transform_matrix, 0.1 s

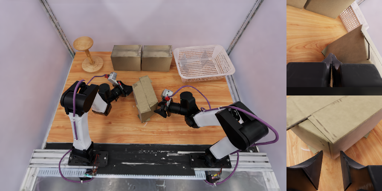R 266 -46 74, 35 89 -31, 93 -37 0, 40. L 405 101 70, 73 -68 -11, -43 -57 70, 0. Camera -117 14 859, 51 2 -86, 2 -100 -2
right matrix: 0.113 0.931 0.347 0.266 0.288 -0.365 0.885 -0.046 0.951 0.000 -0.309 0.074; gripper: 0.040
left matrix: 0.535 -0.432 0.726 0.405 0.460 -0.572 -0.679 0.101 0.709 0.698 -0.107 0.070; gripper: 0.000

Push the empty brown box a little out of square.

right matrix: 0.113 0.930 0.351 0.267 0.285 -0.369 0.885 -0.046 0.952 0.000 -0.306 0.075
left matrix: 0.545 -0.434 0.717 0.403 0.455 -0.566 -0.688 0.099 0.705 0.701 -0.111 0.068
